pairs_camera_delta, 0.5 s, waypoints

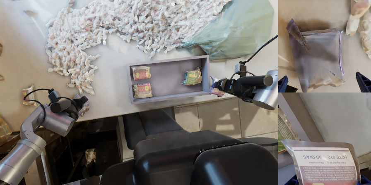R 391 -23 829, -13 -11 99, 94 30 16, 64. L -306 69 844, -9 -12 99, 74 -67 -2, 92. Camera 914, 9 12 -99

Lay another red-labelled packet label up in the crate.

R: position x=-151 y=-2 z=-13 rotation rx=+3.0 ry=-0.1 rz=-21.4 grip=-40 | L: position x=+0 y=+0 z=+0 rotation rx=+0.1 ry=+0.0 rz=+0.1 grip=+1
